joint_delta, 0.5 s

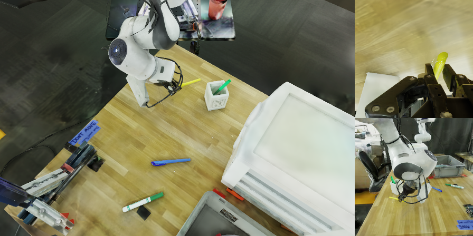R joints -45 38 37 -125 5 137 -132, 474 37 50, -23 47 -85, -90 -44 1, 16. Camera 1053 33 906, -46 1 -89, 0 100 1

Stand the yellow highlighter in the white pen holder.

R613202537400432507774485
